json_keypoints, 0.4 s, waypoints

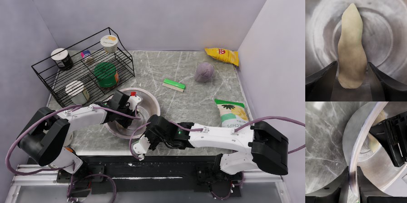R 169 12 101, 24 61 -76, 59 53 61, 15. L 259 121 30, 37 -33 -87, -67 -74 -1, 56. Camera -123 8 861, 51 -2 -86, -1 -100 2
{"right": {"points": [140.2, -61.2, 192.3, 158.4, 2.4, 90.6, 178.8, 20.8, 111.7]}, "left": {"points": [215.2, 160.2, 134.6, 234.0, 93.3, 29.8, 284.9, 149.1, 30.5]}}

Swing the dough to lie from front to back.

{"right": {"points": [140.4, -61.3, 192.2, 160.8, 4.4, 93.0, 176.5, 18.7, 109.3]}, "left": {"points": [211.7, 164.6, 128.9, 231.5, 100.1, 24.2, 276.6, 149.2, 23.7]}}
